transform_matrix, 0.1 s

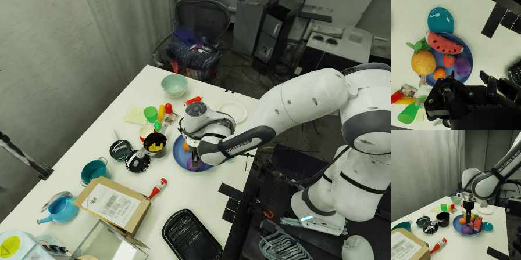R 531 53 112, -1 0 -100, -39 92 0, 77. Camera 349 433 955, 25 -51 -83, -90 -44 0
matrix: -0.919 -0.394 -0.012 0.531 -0.394 0.919 0.000 0.053 0.011 0.004 -1.000 0.112; gripper: 0.077

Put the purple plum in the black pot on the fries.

matrix: -0.913 -0.407 -0.002 0.538 -0.407 0.913 0.002 0.053 0.001 0.002 -1.000 0.114
